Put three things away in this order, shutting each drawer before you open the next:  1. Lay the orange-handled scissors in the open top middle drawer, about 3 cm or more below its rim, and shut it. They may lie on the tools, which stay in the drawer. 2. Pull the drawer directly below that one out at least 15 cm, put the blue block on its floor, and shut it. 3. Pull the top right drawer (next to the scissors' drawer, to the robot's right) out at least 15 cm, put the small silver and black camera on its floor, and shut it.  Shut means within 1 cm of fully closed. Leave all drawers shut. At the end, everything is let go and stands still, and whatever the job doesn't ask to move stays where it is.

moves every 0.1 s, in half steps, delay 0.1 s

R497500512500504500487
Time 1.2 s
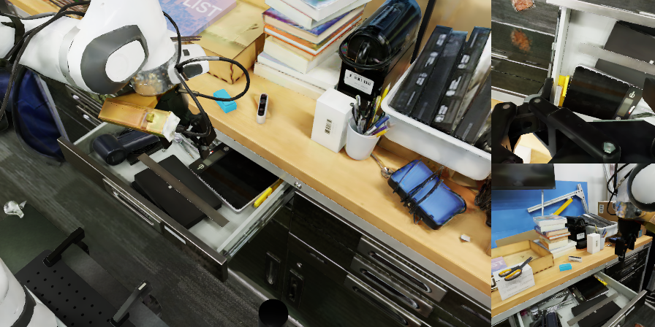C550 R473670403519598492415521548083e385563326

R492500521502506501487
R482500553501516502488
R473498584503526503500
R466496621505536505500
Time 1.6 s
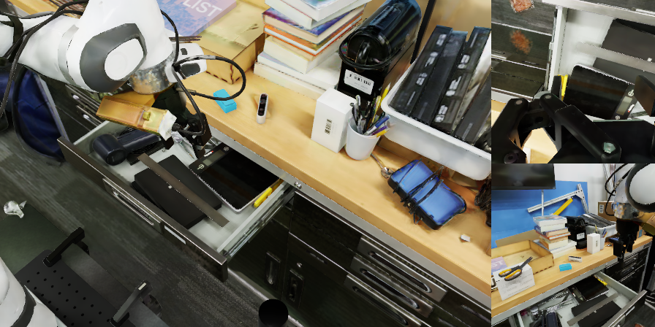C550 R471670408519598492417520552071e386562328

R460498643504544507500
R457498654503548511500
R455500660503550513500
R457500662503550513500
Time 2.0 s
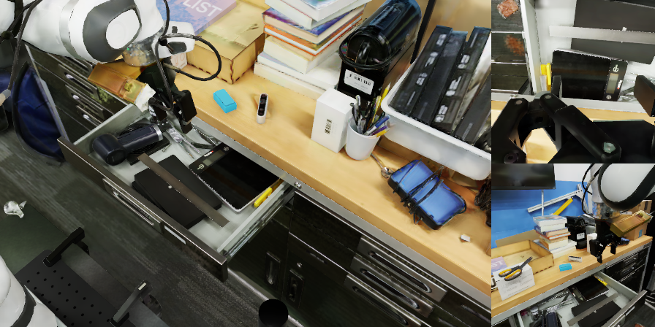C550 R462670431515599494431515571071e393562340

R459500663503552513500
R457500662503552513500
R457500662503552513500
R457500662503552513500
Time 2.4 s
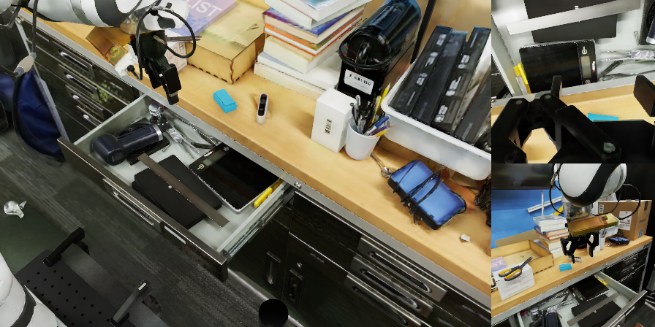C550 R456670451510599495448510585071e401564352

R454500664501552513500
R454500664501552513500
R454500666503552513500
R456500666503552513500
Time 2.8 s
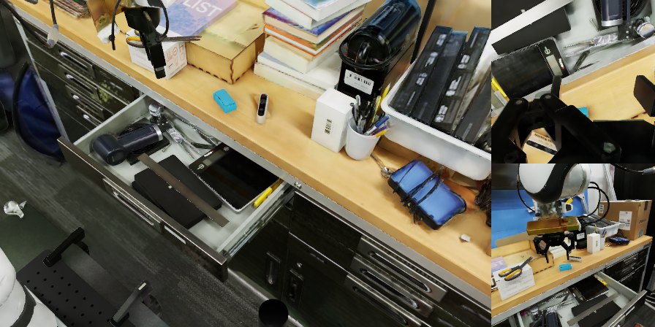C550 R449670473505600496469505595071e409569366

R456500664503552513500
R456500664501552513500
R454500666501552513500
R459500653501548513500
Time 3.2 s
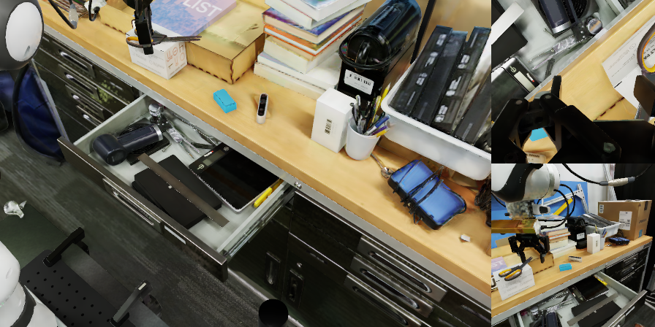C550 R441670496500600500493500600071e413578381

R466502642501544511500
R479502608500534508500
R489502582498526508500
R497500549497516505500
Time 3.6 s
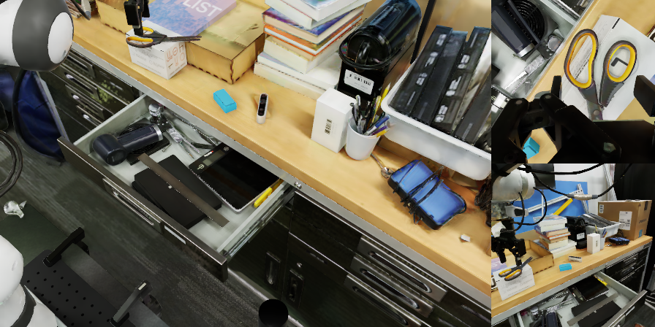C550 R435670514496600502511498599071e415589394

R501496527497510503500
R503494513497506503500
R503492505495506503500
R500494500496504501500
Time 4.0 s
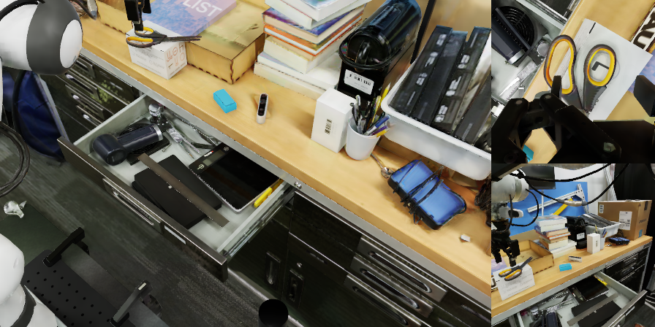C550 R436671516495600502513498599071e416593397

R500494500
hold
hold
hold
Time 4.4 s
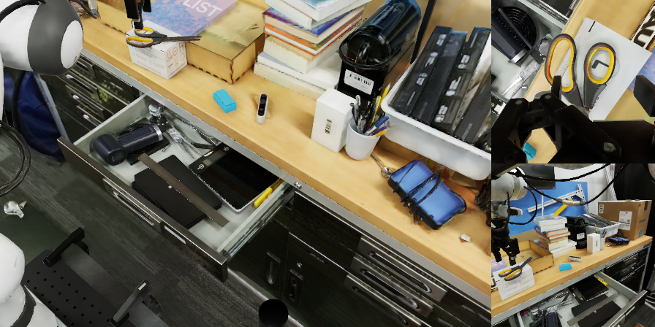C550 R436670516496600501515500599071e415594398

hold
hold
hold
hold
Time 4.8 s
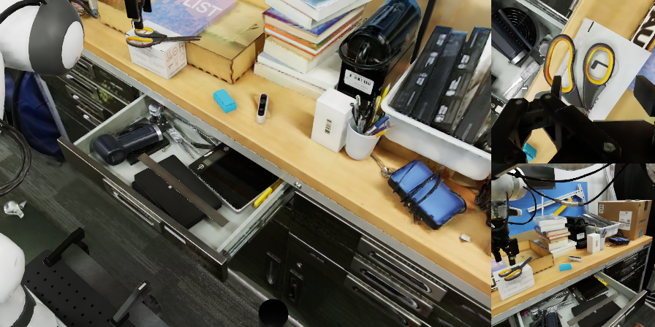C550 R436670516495600500515500599071e415595398

hold
R498510499
R498520499
R496538501
R495554503501500502500
R497556503
R498554506
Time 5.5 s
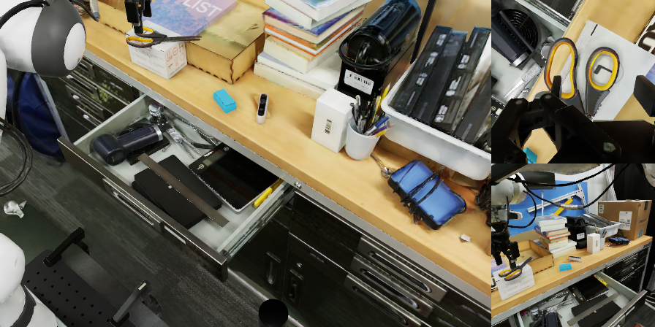C550 R435675516494600499515502599071e416596399

R501542504
R499532504
R499520502
R499512502
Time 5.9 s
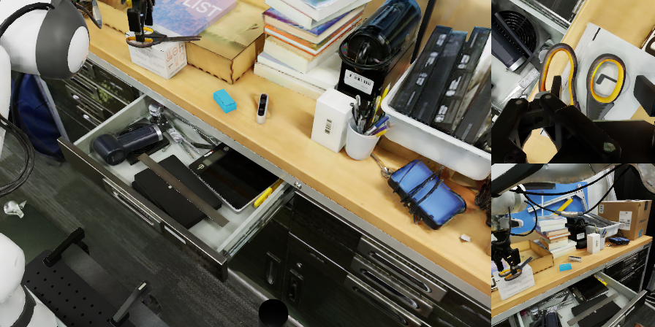C550 R435680516493600498515503599071e416597400

R499508502
R501506502
R501506502
R501506502
R501506498
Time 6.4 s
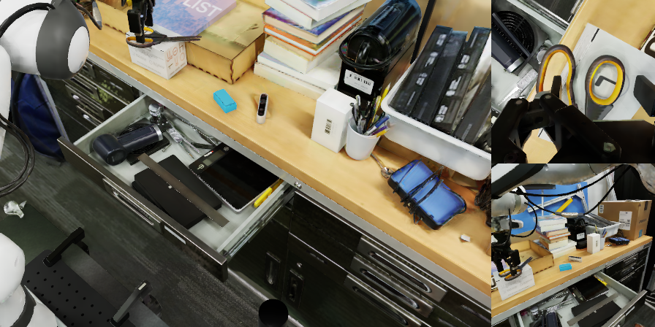C550 R435681517494600500515501599071e416597400

R499502496
R500498494
R500498494
R500498494
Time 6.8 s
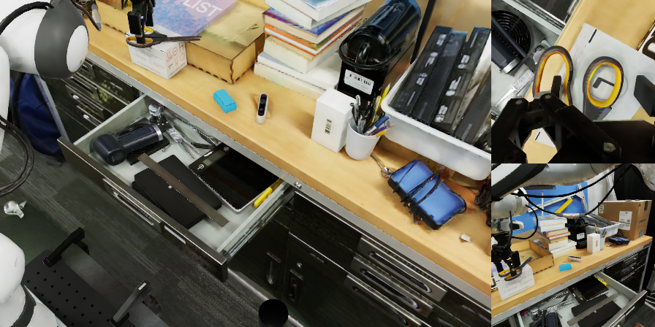C550 R435681517494600501515500599071e416596399

R500498494
hold
hold
hold
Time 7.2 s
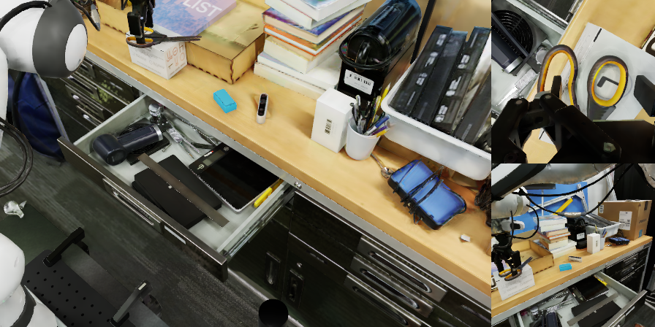C550 R435681516494600501515500599071e416596399

hold
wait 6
R499498502500498500460
R499496502500498500460
R499498502500498500460
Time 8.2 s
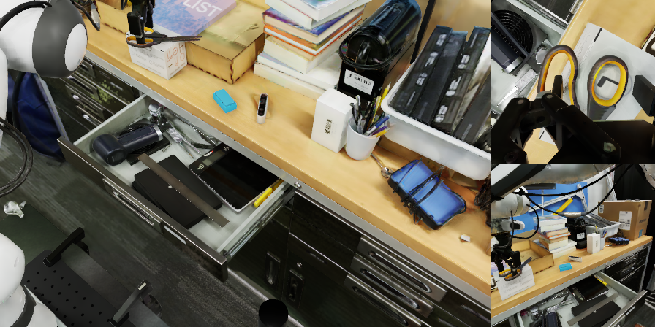C550 R435680517494600502515499599055e416595399

R500506500498498499460
R501494498498498499460
R501482498498498499460
R504456485498496499460
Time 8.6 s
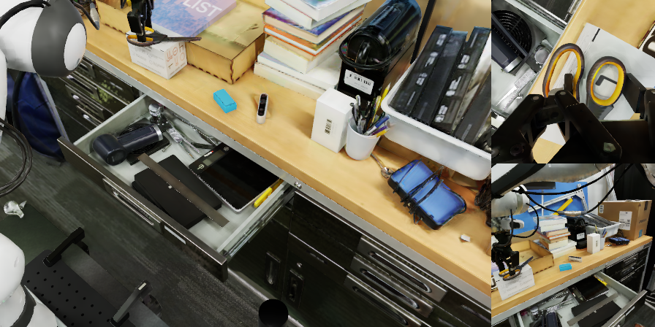C550 R435680517494600502515499599050e416595398

R510430472498492499490
R520434433496484499490
R527448400494476498490
R536480358494468500490
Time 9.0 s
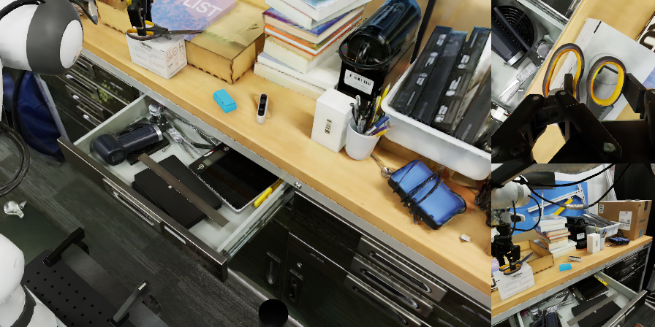C550 R437673513495600502510499599050e416590394

R539506328492462500490
R541520314494460498490
R540526310497458497490
R536526309499458496490
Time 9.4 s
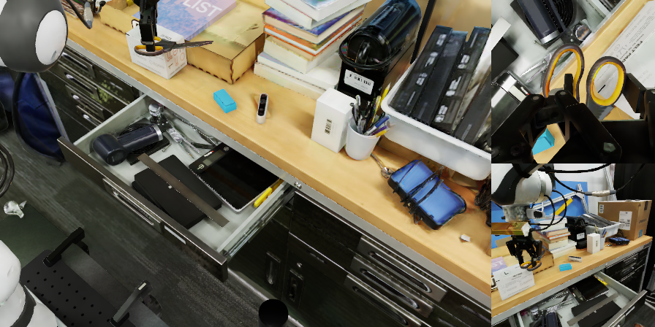C550 R445675491494600496492503600050e416579381

R534524308501456496490
R534520310501456496490
R535520313501456496490
R539518316502458494490
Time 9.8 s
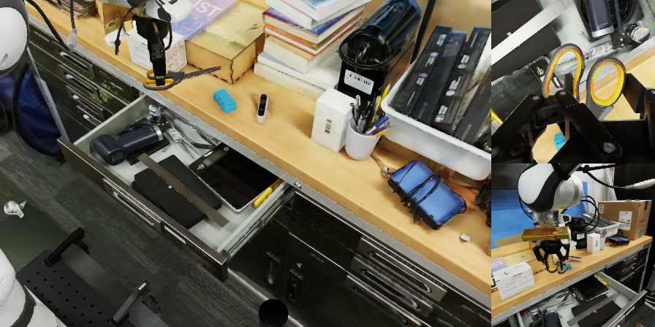C550 R452681462496600493469506595050e411569365

R540518320503458495490
R539528328503458497490
R539538337502458501490
R538560357499462504490
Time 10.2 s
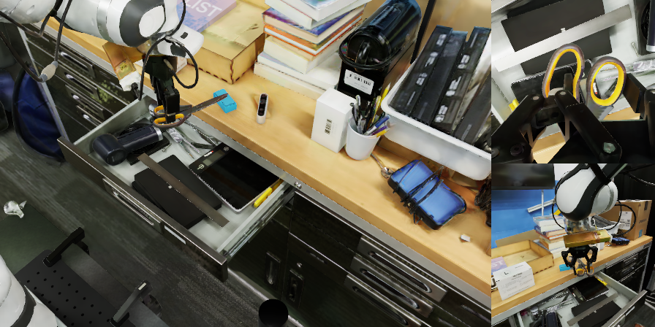C550 R458685439497600491453507588050e406565355

R539578376498464508490
R537598406496468514490
R537612429495472517490
R540624451493474519490
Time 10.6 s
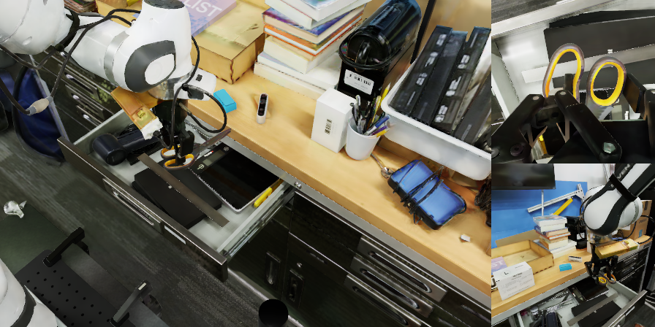C550 R462698421492599486441506580050e408565353

R540632465493476519490
R552622493496480514490
R564608517502484507490
R576578549509488496490
